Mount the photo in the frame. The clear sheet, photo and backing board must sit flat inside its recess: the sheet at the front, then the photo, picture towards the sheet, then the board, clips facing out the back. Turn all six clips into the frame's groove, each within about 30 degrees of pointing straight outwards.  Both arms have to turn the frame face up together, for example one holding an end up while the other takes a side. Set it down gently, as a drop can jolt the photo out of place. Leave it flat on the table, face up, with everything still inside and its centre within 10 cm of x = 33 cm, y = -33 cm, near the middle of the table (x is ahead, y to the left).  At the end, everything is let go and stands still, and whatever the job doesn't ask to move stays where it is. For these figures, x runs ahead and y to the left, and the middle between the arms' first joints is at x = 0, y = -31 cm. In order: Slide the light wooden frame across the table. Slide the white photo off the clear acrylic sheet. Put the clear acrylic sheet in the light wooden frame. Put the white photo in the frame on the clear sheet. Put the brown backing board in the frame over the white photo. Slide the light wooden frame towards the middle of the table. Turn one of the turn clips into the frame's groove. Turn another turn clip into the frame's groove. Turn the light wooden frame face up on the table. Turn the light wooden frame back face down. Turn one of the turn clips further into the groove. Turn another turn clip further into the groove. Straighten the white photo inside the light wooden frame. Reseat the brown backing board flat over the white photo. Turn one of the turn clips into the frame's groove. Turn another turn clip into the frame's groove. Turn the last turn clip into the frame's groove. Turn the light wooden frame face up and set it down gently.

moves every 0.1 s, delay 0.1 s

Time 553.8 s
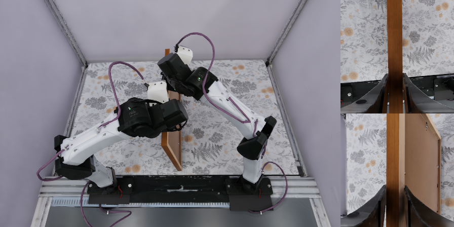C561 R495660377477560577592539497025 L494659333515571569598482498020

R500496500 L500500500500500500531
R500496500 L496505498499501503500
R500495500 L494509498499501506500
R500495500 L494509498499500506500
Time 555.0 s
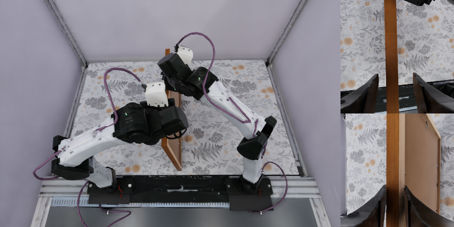C561 R495660376477560576592539497025 L494651333516558579597477497052

R499497501 L492482505509494496500
R514497501500500502500 L478487506504496495500
R529497500499500503500 L465488505501497494500
R531498500499499503500 L465489504501498494500
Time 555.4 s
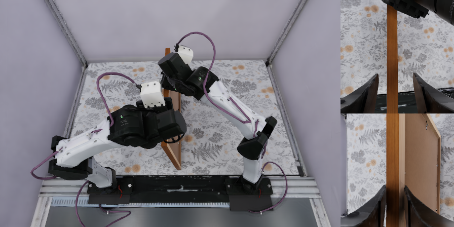C561 R497659376476560576591540497025 L490648334515553583597475498052

R538500500498499503500 L461492506498500495500
R535504502498498503500 L465500506495502498500
R524512502497497502500 L477508506493503501500
R525516501496495501500 L477510505492505503500
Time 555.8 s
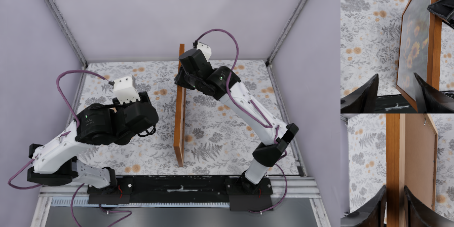C561 R513655376475559577589545494025 L473645337514553583595469503052

R526518502496494501500 L477511505491507504500
R521518502496494501500 L482511505492507504500
R525519500495493501500 L480510504492508504500
R528520501494492501500 L482510504492510504500
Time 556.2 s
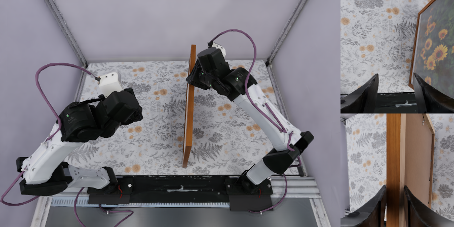C561 R523656376473560575588547494025 L463647339512559580596474505052

R520521500494493501500 L488510504492509504500
R523523500493492502500 L487509505493509504500
R525525500493491502500 L489508505493510504500
R518526499493491502500 L493507505494509503500
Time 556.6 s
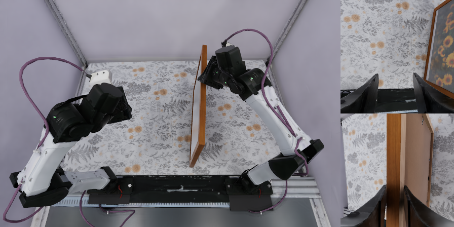C561 R533657376471562573587549494025 L455649340510565575598479506052

R522529498492490502500 L489507506494509502500
R522530499492490502500 L489507506494510502500
R516529498492489502500 L492506506495509501500
R520535497491489502500 L500503505497509500500
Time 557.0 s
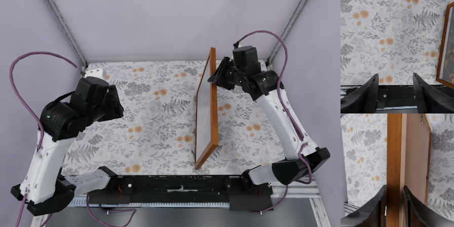C561 R544659376467563571585552494025 L446651342506570571598483508052

R522541498489488502500 L511502503499510499500
R518542498489489502500 L513501503499508498500
R521548497488488504500 L511500504500506498500
R521554497486488507500 L510500504500505498500
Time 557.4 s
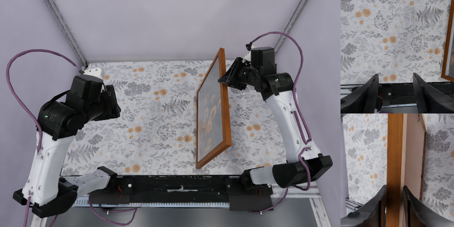C561 R553660376463561570583555496024 L447652341509571570599485503052

R517554496486488506500 L509499504500504498500
R517560495485487508500 L508499505501503498500
R513562494484487510500 L507499505
R510563492483486513505 L505499504
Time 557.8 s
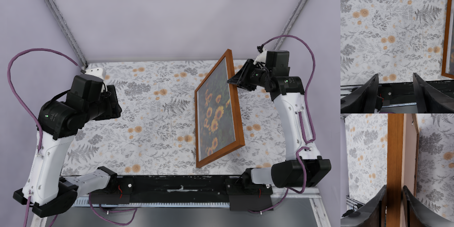C561 R562664378458558570581559500023 L448652342511571570599484501052

R502557490482488512500 L503500502
R497552490482488513500
R493549490482488514505
R495549489482489515500
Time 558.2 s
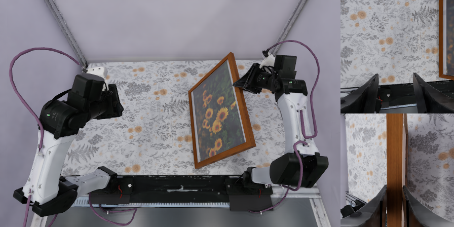C561 R567670378453557567578562502022 L449652343512570570599483500052

R496548489482490515500
R494545488483491514500
R493543489483492514500
R492542488483492514500
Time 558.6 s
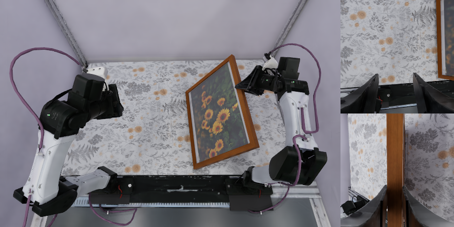C561 R571673378449556565576565503021 L449652343512570570599483499052

R493541488483492514500
R492540488483492514500
R490537488484493513500
R488535487484493512500
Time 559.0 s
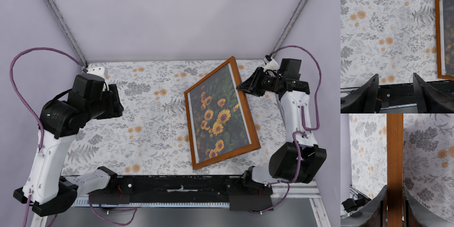C561 R572676378446556563574567503021 L449652343512570570599483499052

R487533487484494512500
R487533487484494512500
R487533487484494512500
R487530488485494511500
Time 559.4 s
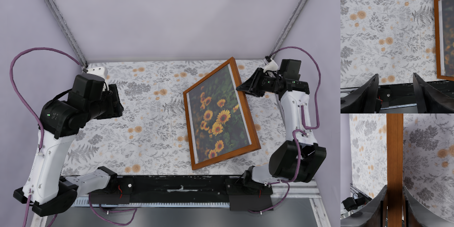C561 R572679378444556561572569503020 L449652343512570570599483499052

R489520489488496509505
R492507491493497506500
R495499494497499503500
R497497497
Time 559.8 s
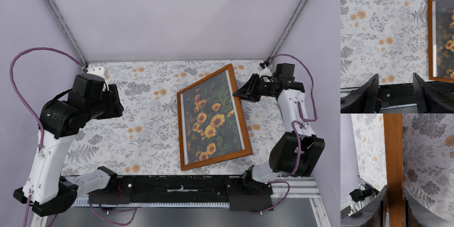C561 R570685375438558552567574498020 L449652343512570570599483499052

R498497499
R498497499
R499497500
R499497500
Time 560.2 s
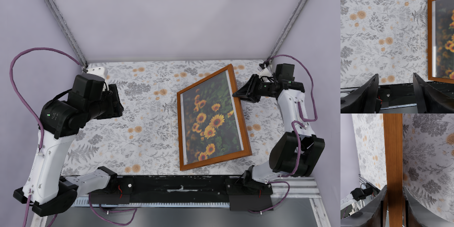C561 R569685375437558552567574497020 L449652343512570570599483500052

R499497500
R499497500
R499497500
R499497501
R499497501
R500497501
R501497501
R501497501
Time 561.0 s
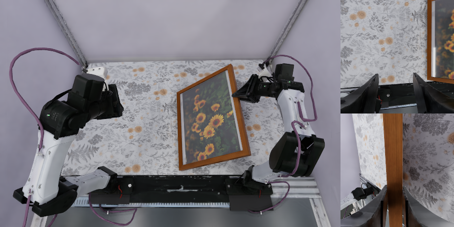C561 R569685375437558552566575497020 L449652343512570570599483500052

R501497501
R510509501500499506500
R519521501499497511500
R523531502498495516500
R523540502497494518500
R513541501498493517500
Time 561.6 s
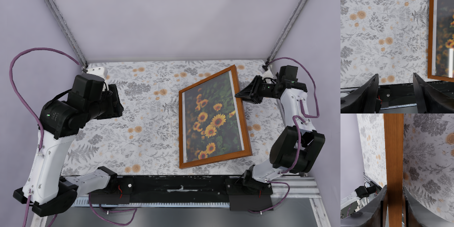C561 R576691377430551550557582496021 L449652343512570570599483500052

R505539499499492516500
R496536500500493512500
R492536501500494510500
R489535503500495506500
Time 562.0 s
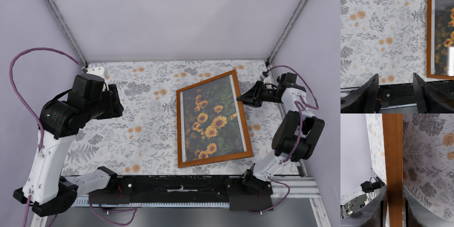C561 R576699378423545546549587497020 L449652343512570570599483500052

R485534505500495504500
R482533506500495502500
R483532505500496501500
R486530504500497500500
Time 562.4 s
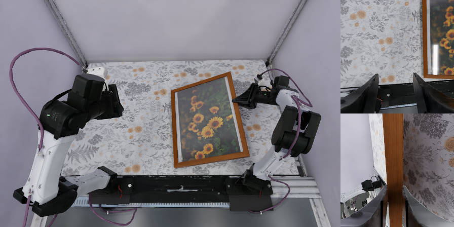C561 R572705380420541543545589499021 L449652343512570570599483500052

R492526503
R494525502
R495524502
R495525502500498497500
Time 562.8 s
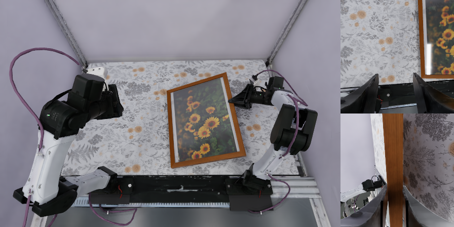C561 R569707381418539543543590499021 L449652343512570570599483500052

R494526502500498497500
R494527502500498496500
R494527502500499496500
R496526500500499496500
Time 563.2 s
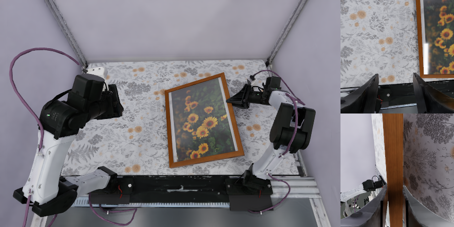C561 R567708382418538541542591500021 L449652343512570570599483500052

R499525499500500495500
R501524499500500495500
R502524498500500495500
R502523498500500495500
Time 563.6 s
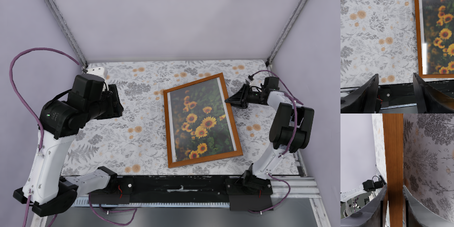C561 R566708382417538541542591500021 L449652343512570570599483500052

R502523498500500495500
R502521499500500495500
R502517499500500495500
R502512500500500495500
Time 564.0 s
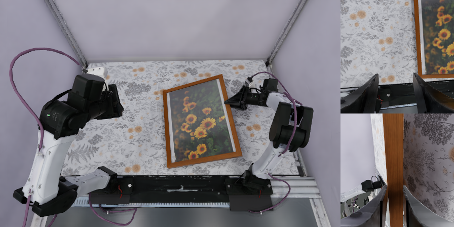C561 R566712382417539541542591500022 L449652343512570570599483500052

R502508500500500496500
R501505500500500497505
R501503500
hold
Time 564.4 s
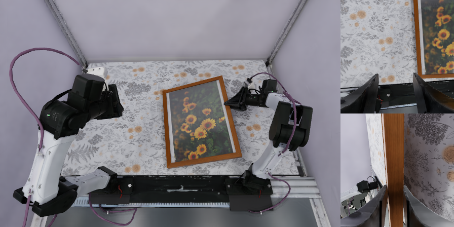C561 R566714382419542541546589500023 L449652343512570570599483500052

hold
R500498499
R500498499
R500498499
R500497499
R499497499
R500497499
R500497499
R495499499500497501514
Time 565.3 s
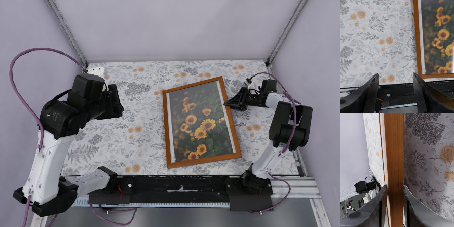C561 R566715382419542541547588500023 L449652343512570570599483500052

R491500499500495501506
R488504499500495502514
R485503501501496503505
R485502504503497503516
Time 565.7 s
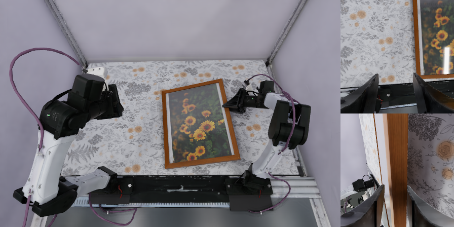C561 R565719380419546537548587498039 L449652343512570570599483500052

R486503504504498502510
R486506504503499503515
R486507504502500503508
R487507505502500503512
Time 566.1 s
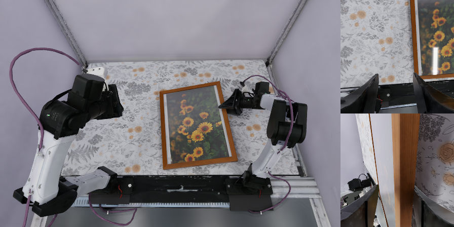C561 R561723380419547536550586500057 L449652343512570570599483500052

R487506505503500503506
R489505506503500502507
R491504506503500503500
R493501507503500503500
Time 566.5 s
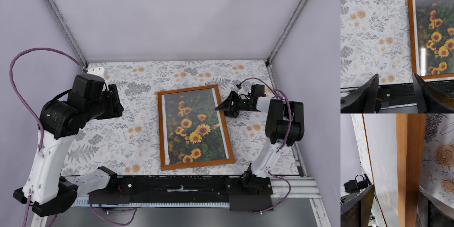C561 R559727380420548535552586500065 L449652343512570570599483500052

R494500506503501504500
R494499505503500504500
R494498505503500504500
R493497505503500504500
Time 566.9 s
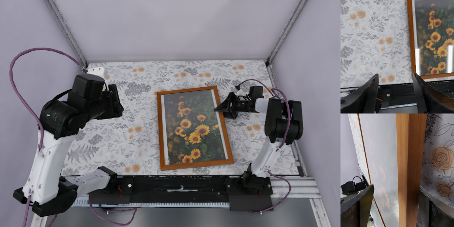C561 R558730380421549536552585500065 L449652343512570570599483500052

R493497505503500504500
R494496505503500505500
R495495505503499505500
R495493505503499505500
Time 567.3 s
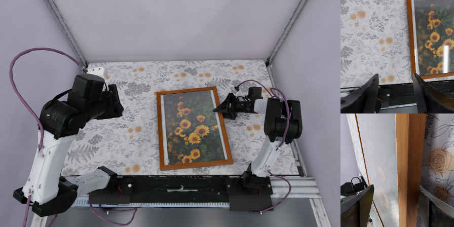C561 R558732380421549536553585499065 L449652343512570570599483500052

R495491505503499505500
R495491504503499505500
R495491504503499505500
R496491504503499504500
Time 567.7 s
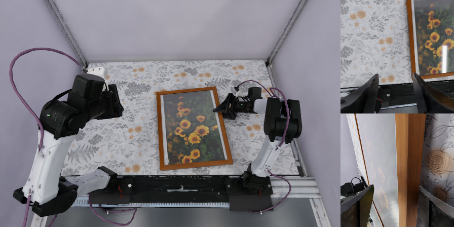C561 R558731380421549537552585499065 L449652343512570570599483500052

R496492503503499504500
R497493502502499503500
R498495501502499503500
R499497499
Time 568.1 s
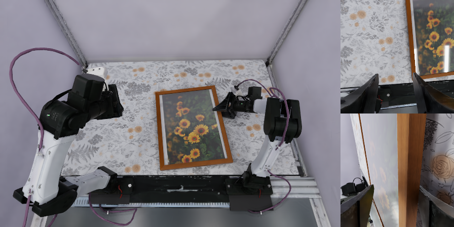C561 R557730382419545538550587502065 L449652343512570570599483500052

R499498499
hold
hold
hold
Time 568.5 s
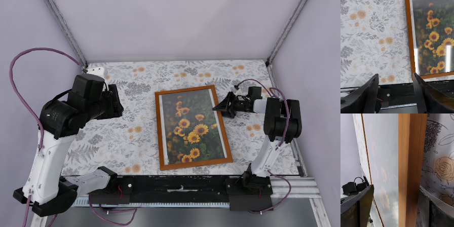C561 R557730381419544537549587503065 L449652343512570570599483500052

R500501499499500497500
R500502499500500494500
R500503500500500490500
R500504500500501486500
R502504501501501482500
R505502504503502480500
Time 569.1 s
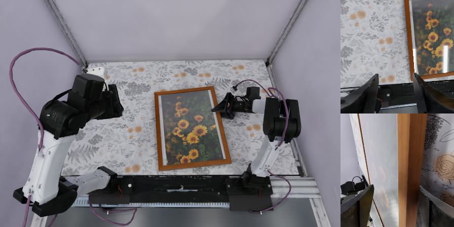C561 R555732380420549535553585501065 L449652343512570570599483500052

R508499505504502479500
R510500506504502479500
R511500507503502479500
R513500508503503480500
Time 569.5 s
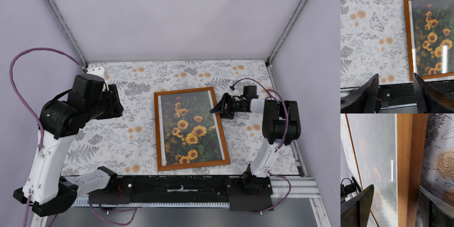C561 R555732379426558535562578503065 L449652343512570570599483500052

R514500508503503480500
R514500508504503479500
R515500509504503479500
R516501509504503479500
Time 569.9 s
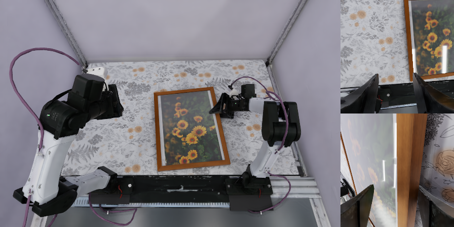C561 R554732379432565535570571503065 L449652343512570570599483500052

R516500509504503479500
R517500509504503478500
R518501509504503478500
R519501509504503478500
